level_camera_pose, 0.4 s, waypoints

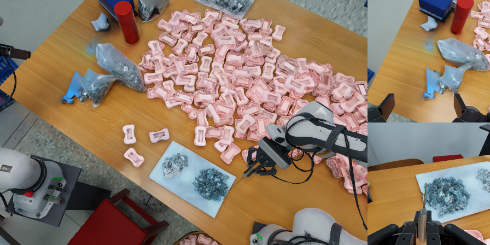R 246 989 139, -58 64 -50, -67 -2 74, 13. L -530 701 478, 11 88 46, 96 2 -27, 90. Camera 1095, 0 95 33, 100 0 0
R561747285442564450433498574013 L368675369511588546596502473090

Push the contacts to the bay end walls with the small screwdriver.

R571757272435558450439500580000
